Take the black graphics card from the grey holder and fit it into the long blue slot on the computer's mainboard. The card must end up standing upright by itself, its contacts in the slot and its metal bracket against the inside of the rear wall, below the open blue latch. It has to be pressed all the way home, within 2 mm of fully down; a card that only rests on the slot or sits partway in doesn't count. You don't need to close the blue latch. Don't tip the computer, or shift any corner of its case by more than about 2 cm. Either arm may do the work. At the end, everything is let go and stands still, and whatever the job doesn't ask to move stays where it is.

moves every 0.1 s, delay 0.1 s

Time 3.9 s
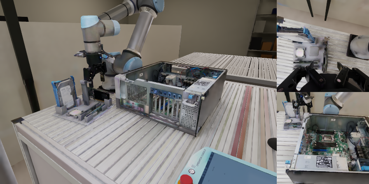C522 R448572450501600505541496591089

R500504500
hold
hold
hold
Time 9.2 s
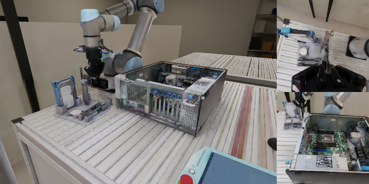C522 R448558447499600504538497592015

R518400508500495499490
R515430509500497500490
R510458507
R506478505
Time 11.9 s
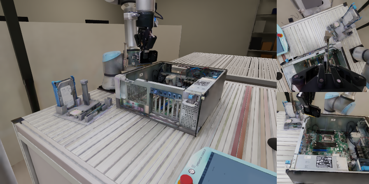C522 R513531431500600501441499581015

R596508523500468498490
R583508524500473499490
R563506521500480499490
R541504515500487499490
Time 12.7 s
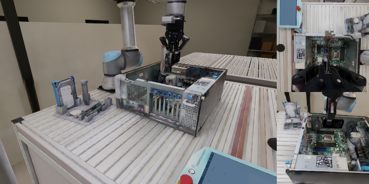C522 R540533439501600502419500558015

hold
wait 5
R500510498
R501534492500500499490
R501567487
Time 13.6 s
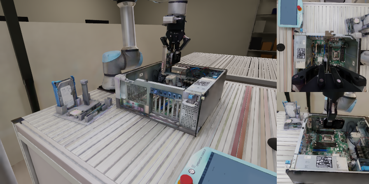C522 R541534438501600502419500558015

R498598485499499498490
R495617489
R491617495
R489597501
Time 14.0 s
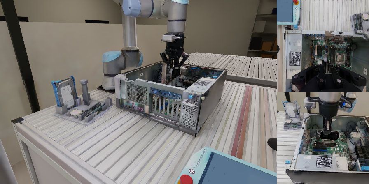C522 R541558434502600501418501558015

R491567504
R494540504
R496521503
R498510502
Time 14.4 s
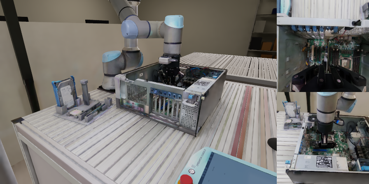C522 R539573435503600501418502558015

R499505501
R499503501
hold
hold
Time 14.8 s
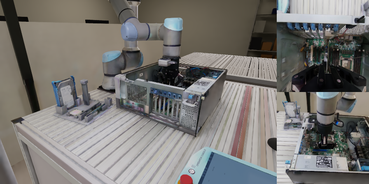C522 R538574435503600501418502557015

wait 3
R499501498
R498503497
R497504496
R497506496
R497506496
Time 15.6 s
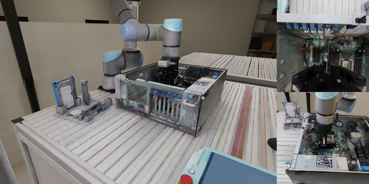C522 R538575435503600501418502557015

R497506496499501500490
R497505496
R497505497
R497504497
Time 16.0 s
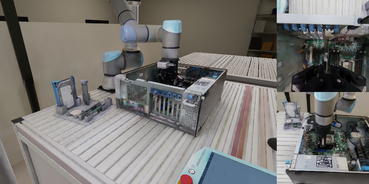C522 R537577434503600500418502558015

R498504497
R498504497
R498503497
R498503497
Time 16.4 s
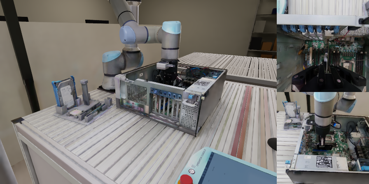C522 R537577433503600500419502558015

R499503498
R499503499
R499504499
R499504499
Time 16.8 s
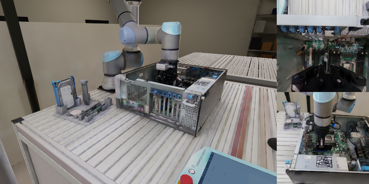C522 R536578433503600500419502558015

R499504499
R500504499
R500504500
R500503500
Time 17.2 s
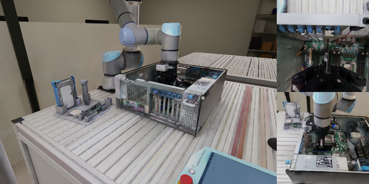C522 R536579433503600500419502558015

R500502500
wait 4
R500501500
R500502500
R500503500
R500504500
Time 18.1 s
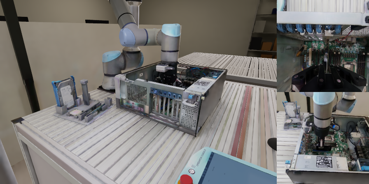C522 R536580433503600500419502558015

R500504500
R500504500
R500504500
R500503500
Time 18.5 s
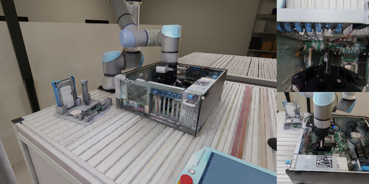C522 R536581433503600500419502558015

R500502500
R500502500
hold
hold
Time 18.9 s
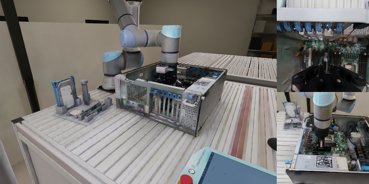C522 R536581432503600499419503558015

hold
hold
R499502500
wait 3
R499502501
R499502501
hold
R499501501501499500514
R499500501501499500508
R499500501501499500523
R499500500501500500523
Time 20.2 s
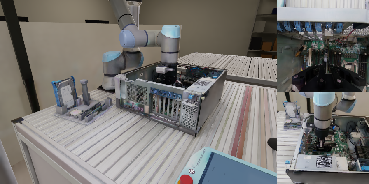C522 R536581432503600500418503558015

R500499500501500500535
R500498499500500500523
R500492499500500500540
R500486499500500500540
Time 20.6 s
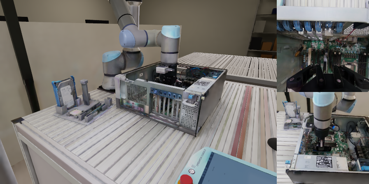C522 R536581433503600500418502558042

R499481500500500500540
R499477500500500500540
R499475500500500500533
R500476499499500500518
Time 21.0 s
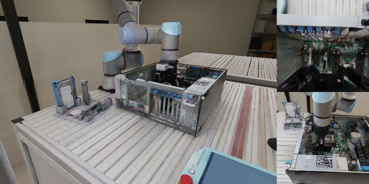C522 R536577433503600501418502558080

R500481499499500500510
R500487499
R500492500
R500495500
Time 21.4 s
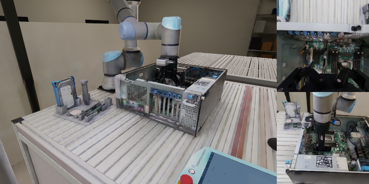C522 R536573433503600500418502558089

R500497500
hold
hold
hold
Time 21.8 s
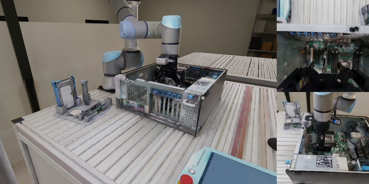C522 R536572433503600500418502558089

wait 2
R502491500
R507468501
R511436505
R513407511
R512394518
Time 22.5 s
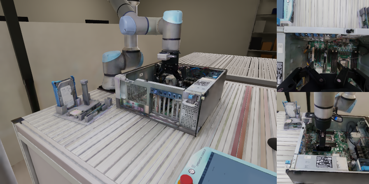C522 R538563433503600500418502558089

R508404520
R505430517
R502457512
R501477507
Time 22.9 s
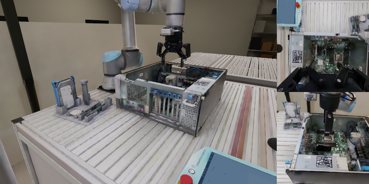C522 R540541437503600500418502558089

R500489504
R500495502
R500498501
hold
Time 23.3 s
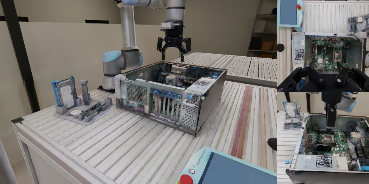C522 R540539438503600500418502558089

hold
hold
hold
hold
